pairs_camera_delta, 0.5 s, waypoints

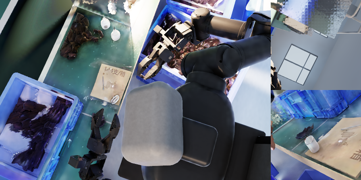R 30 -63 992, -66 71 24, 61 31 73, 46. L -104 89 884, 29 -96 -4, 83 27 -49, 63. Camera 1084, 0 -22 -98

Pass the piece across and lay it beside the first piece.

R: position x=-81 y=+64 z=-77 rotation rx=-10.0 ry=-16.0 rz=-6.2 grip=-11 | L: position x=+0 y=+0 z=+0 rotation rx=+0.0 ry=+0.0 rz=-0.1 grip=-1
